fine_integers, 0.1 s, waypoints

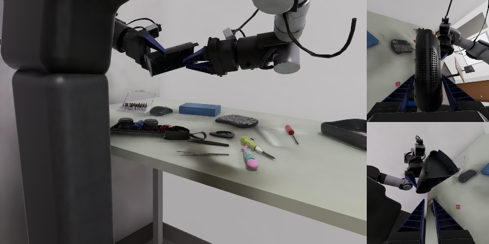R 344 -48 201, -21 97 -12, 66 5 -75, 23. L 333 34 206, 20 -92 -34, -52 -40 76, 73. Camera -459 -654 256, 77 59 -23, 61 -79 2
34370,-4765,20051,-15278,-7635,-3775,2300,33307,3350,20557,19220,-4020,5635,7275

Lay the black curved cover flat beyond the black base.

36831,-4551,23987,-15082,-5125,-3804,2400,35969,4070,23992,17874,-2379,5754,3208
